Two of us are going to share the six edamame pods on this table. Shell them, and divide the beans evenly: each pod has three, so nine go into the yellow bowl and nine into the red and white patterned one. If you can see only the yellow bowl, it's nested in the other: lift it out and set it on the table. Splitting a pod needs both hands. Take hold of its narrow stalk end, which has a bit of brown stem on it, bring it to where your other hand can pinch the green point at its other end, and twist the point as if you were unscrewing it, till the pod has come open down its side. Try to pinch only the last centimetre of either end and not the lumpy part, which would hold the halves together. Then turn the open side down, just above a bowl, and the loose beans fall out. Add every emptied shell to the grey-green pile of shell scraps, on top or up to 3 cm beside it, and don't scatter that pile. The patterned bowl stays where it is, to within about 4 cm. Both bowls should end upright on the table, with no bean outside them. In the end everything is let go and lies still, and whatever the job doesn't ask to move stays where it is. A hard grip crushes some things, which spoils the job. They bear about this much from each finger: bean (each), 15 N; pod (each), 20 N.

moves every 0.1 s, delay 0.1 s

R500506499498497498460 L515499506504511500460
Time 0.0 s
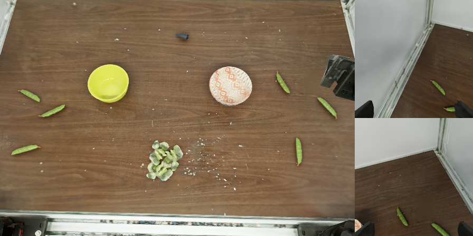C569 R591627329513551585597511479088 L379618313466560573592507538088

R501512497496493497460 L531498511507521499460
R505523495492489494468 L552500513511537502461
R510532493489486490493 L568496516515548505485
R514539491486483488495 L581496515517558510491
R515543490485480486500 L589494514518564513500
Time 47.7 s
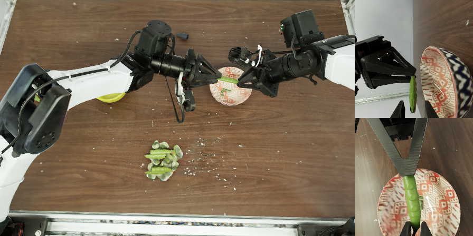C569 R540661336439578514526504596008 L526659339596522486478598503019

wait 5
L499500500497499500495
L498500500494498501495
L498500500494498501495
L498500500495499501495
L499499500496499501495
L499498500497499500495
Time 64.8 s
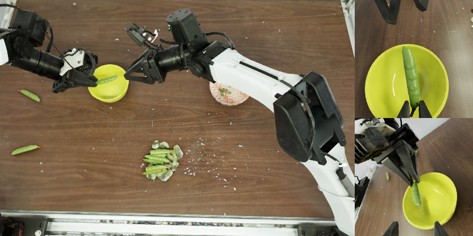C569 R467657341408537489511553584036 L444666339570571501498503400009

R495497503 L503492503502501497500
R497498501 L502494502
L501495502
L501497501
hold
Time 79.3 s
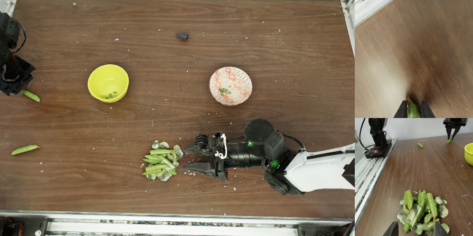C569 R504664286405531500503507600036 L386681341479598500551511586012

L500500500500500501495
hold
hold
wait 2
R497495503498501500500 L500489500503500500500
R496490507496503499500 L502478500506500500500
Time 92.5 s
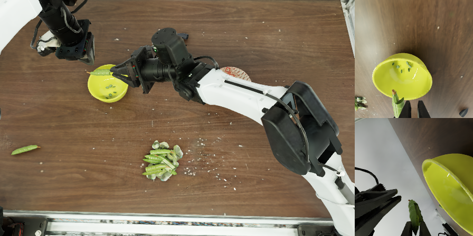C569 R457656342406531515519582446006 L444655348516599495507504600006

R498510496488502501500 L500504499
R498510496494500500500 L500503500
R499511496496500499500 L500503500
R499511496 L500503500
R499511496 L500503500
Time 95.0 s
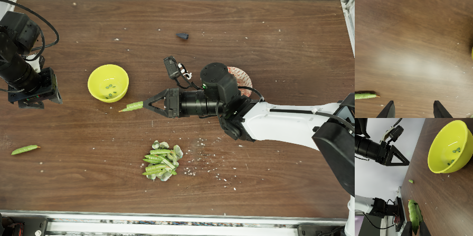C569 R483653313404526507526584547006 L417662318509599495599492511041

R530481462559483506500 L472504480520563506500
R530487461558483506500 L473504480520563507500
R528495463557483505500 L473506480521562509500
R526500464556482505500 L473507481521561511500
R521507470554482505500 L475510483520560513500
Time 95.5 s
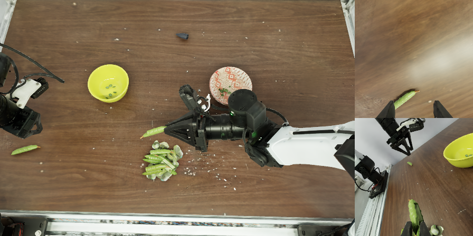C569 R495657299403525502513543589006 L405666303505600507582500443041

R517513475553482504500 L476511485520560515500
R510515484548484504500 L482513491516556515500
R507522490543487502500 L486513495513551514500
R505521494533490501500 L492510502509541511500
R504516495525491501500 L494509504506533509500
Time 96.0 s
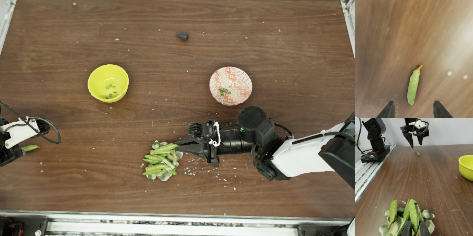C569 R499665293403525498497495600006 L398672294501598518532517407041

R503506497517493502500 L496504508505521506500
R502501498511495502500 L497501509505512504500
R502498499507497501500 L498500509505506503500
R501498498504498501500 L498500508504503502500
R502498498502498501500 L498500507504501501500
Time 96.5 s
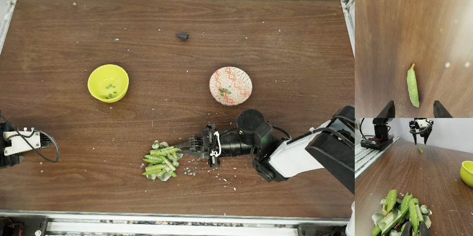C569 R500667292403525497492481598006 L397673295500598519514519403041

R501498498 L498500507504500501500
R502499498 L499500506503500501500
R502500499 L499500504
L500500503
hold
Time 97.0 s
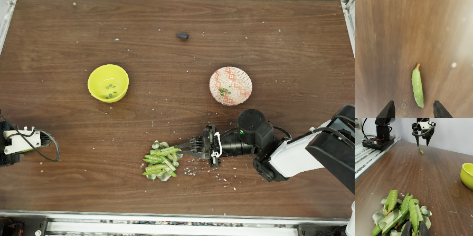C569 R500667292403524496491480598006 L397673296499598522513522403041

hold
hold
hold
hold
R500500500500500499530 L508503502497501499495
R500500500500500499530 L515506504494503499495
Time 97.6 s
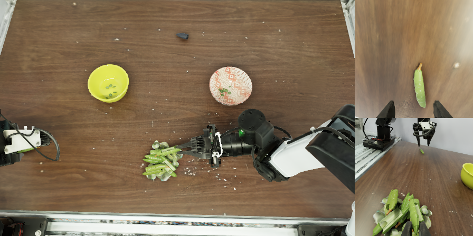C569 R500667292403524496491480598016 L397673297499597522513522403040

R501500500500500499520 L519514506488502499495
L519517510486499499495
R507494500500502500500 L512514512488495499495
R513489501500503500500 L507511511491493500495
R516481502501504502500 L504505508495494500495
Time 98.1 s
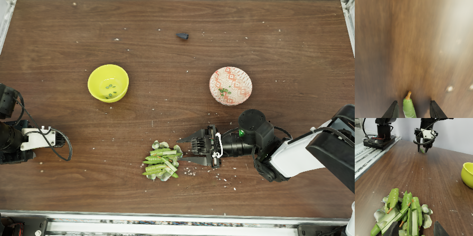C569 R502668291403525496491481598036 L402682296498600502511503401031

R513473504502504504500 L504501508497496500495
R507479503501503503500 L504500507499497500495
R503488501 L504500508499497500495
R501495500 L503500506500498499495
R500499500 L503500505
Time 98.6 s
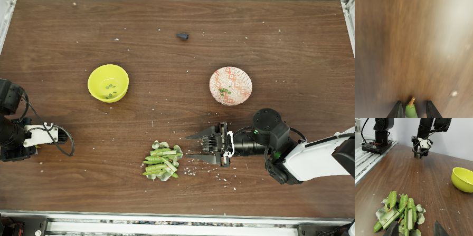C569 R505661292403522500495477597036 L402682297498600500514500401023

L503500504
R500498501 L503500504
R500498501 L503500504
R500497501 L503500503
R500498501 L503500502
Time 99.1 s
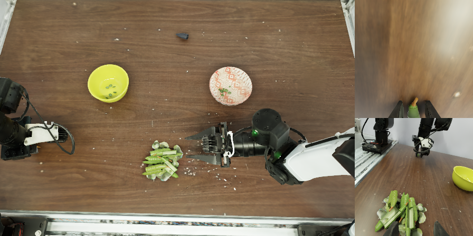C569 R505661292403523500495479598036 L402682298498600500515500401022

L502500501
L502500500
hold
hold
hold
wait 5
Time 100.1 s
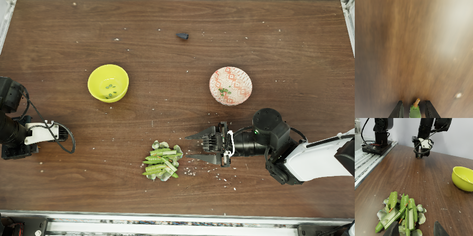C569 R505661292403522500495479598036 L402682298499600500515500401022

hold
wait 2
L500500499500500500495
L500500499500500500495
L499500499500500501495
L498500498500500502495
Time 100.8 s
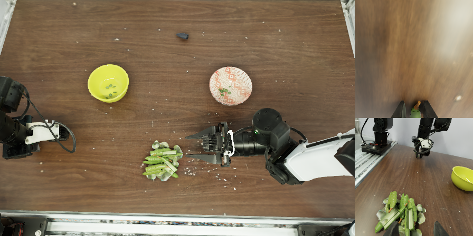C569 R505661292403522500496479598036 L403682298500600500515500401017

L498500498500500502495
L497500498500500502495
L496500498499499502495
L496500498499499502495
L496500499
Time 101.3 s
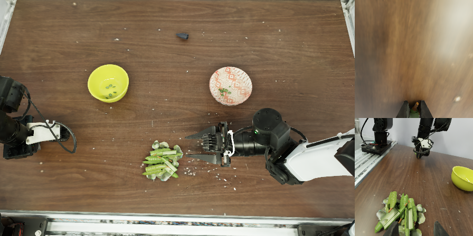C569 R505661292403522500496479598036 L404682298500600500514501401009

L497500499
L497500499
L498500498
R498497506499506499500 L500489500506500499500
R496494513497513497500 L501478501513501498500
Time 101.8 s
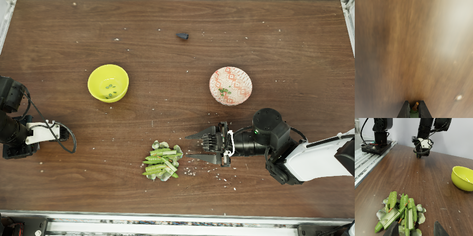C569 R505661293403523501496479598036 L403682298498600501515501401009

R485489520492520497500 L508462506517495495500
R475484526488525497500 L515450512519489492500
R461484528484528498500 L527449523510478488500
R453485535482532499500 L538450532501470484500
R452489538480535501500 L546456545492460481500
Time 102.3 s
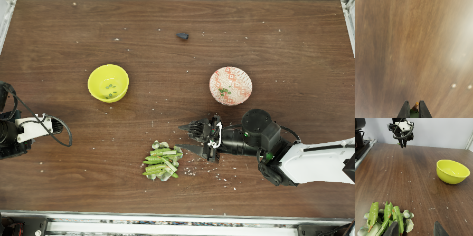C569 R496657300406527523520489597036 L408666304504598519529517406009

R453496538479536501500 L550464548485452480500
R455506538478537502500 L552475547480446481500
R457511537478538503500 L553480547478443483500
R458509536481540506500 L555484547478440485500
R458507536483541508500 L554486547478439486500
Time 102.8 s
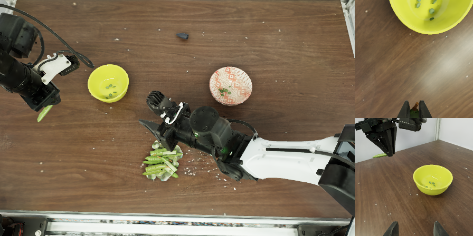C569 R477655313420531551556509582036 L427657326513599507578494438009

R461507534485541511500 L551494543477437488500
R465508532487541513500 L547501540475436489500
R473510526489536514500 L537511529475441493500
R478510521491532514500 L528518520475446495500
R485508513493523512500 L518516508479457497500
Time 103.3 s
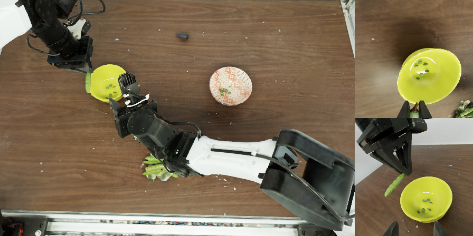C569 R460657324443529577581529550036 L444661345521598495598479506009

R487504507494516512500 L512510504484466498500
R492501501496510508500 L508501501490478498500
R494499498498506506500 L507495500495487498500
R495498496499504503500 L506493500498494497500
R495499495500502502500 L505494500499497497500
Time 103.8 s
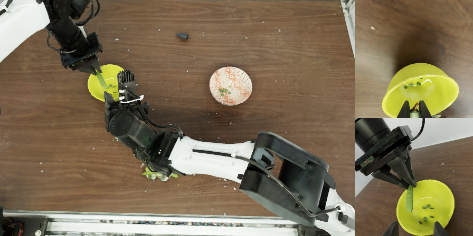C569 R458658327451528582584538538036 L445665346522597489592483536009

R494499495 L505494500499499497500
R494499495 L505494500
R494499495 L505494500
R497499496 L503497500
hold
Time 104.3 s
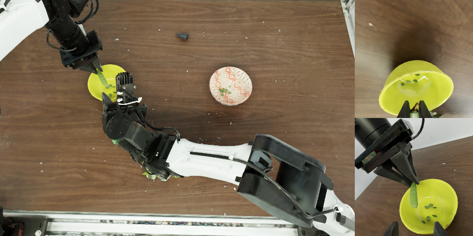C569 R457658326451527583584539538036 L447663346524596489591481538009

hold
R501500502
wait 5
R499500504496502507495
R498501507493504513495
R494503511487508524495
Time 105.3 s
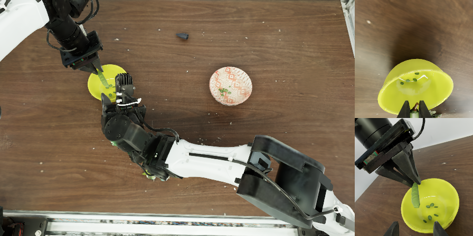C569 R456657326451526583583543535031 L447663346525596488591481538009

R493505515482510533495
R493505517477513542495
R497506518473514547495
R499504515474513546495
R499502511476512543495
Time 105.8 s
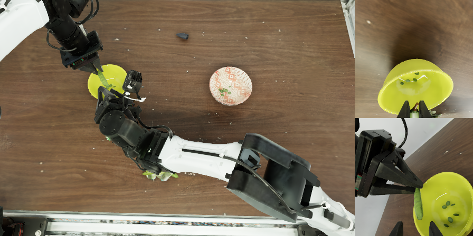C569 R453659330451523584557581511024 L447663346525596488591481538009

R499501507481509534500
R499501505485507527500
R501501504490505517500
R502501504494503510500
R502502503497502505500
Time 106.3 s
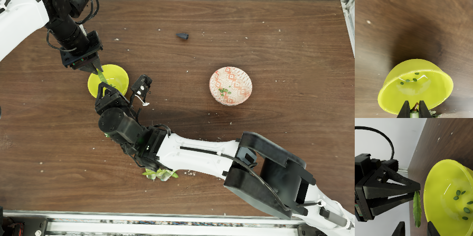C569 R452659332451522585529595492021 L447663346525596488591481538009

R503502503498501502500
R503502503
R503502503
R502502503
R502502502
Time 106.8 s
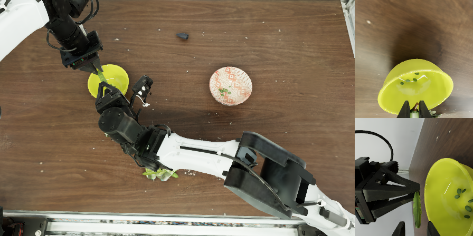C569 R452659332452522585527596491021 L447663346525596488591481538009

R501502501
hold
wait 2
R499502500500500500495
R498502501501500499495
R498503501501500499495
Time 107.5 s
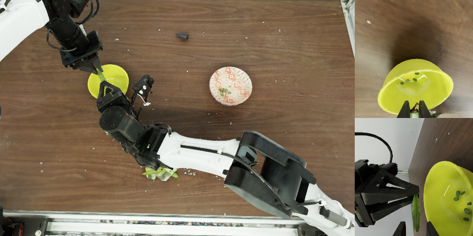C569 R453659333452522585527596490017 L447663346525596488591481538009

R498501501501500500495
R498498501501500500495
R498497501501500500495
R499498501501500500495
R499498501501500500495
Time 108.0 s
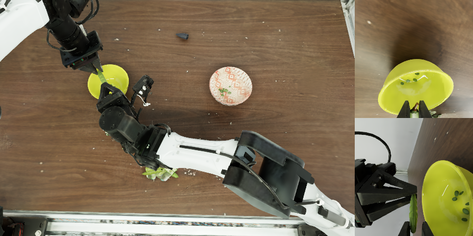C569 R452660333452522585527596490008 L447663346525596488591482538009

hold
hold
R500500500506497490500
R500500500512495480500
R501501500521491464508
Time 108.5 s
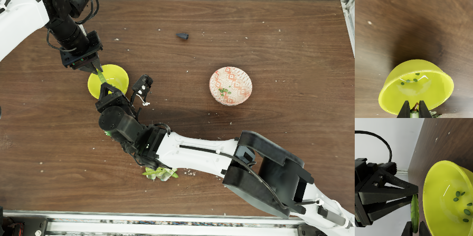C569 R452660333452522585533594494006 L447663346524596488591482538009

R501502500528488451500
R502502501534486441500
R503501501537484434500
R503501501539483431500
R503500501540482429500
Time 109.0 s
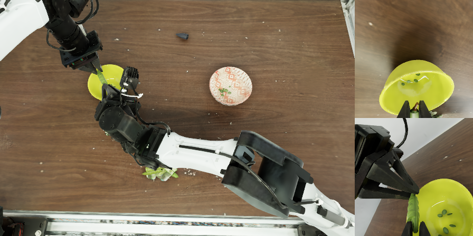C569 R453661333453524585580552530006 L446663346524596488591482537008

R504499501540482429500 L502500499
R504499501539482430500 L503499499
R503498500533485441500 L503499499
R503497499527487452500 L503499499
R502497498518491469500 L504499499
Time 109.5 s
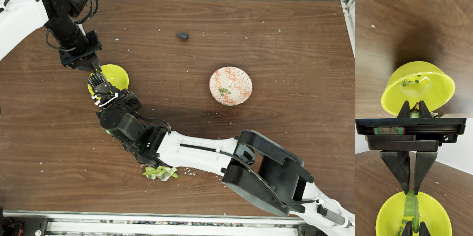C569 R454661334455524586581469550006 L446664346523597489591482537009

R501497498510494481500 L504499499
R500498497505495491500 L504499499
R500498497502496496500 L504499499
R500498497501497498500 L504499499
R500498496 L503499499
